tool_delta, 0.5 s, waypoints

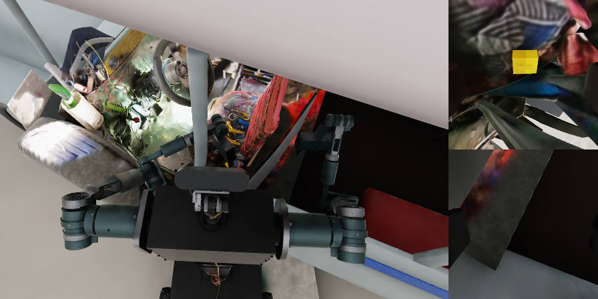R 398 1126 586, -2 100 3, 100 2 0, 80. L 17 1202 587, 15 97 -18, 50 -23 -83, 80. Camera 1263, 1 88 47, 100 -1 0

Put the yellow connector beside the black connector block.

R500500500 L503501537500501500454
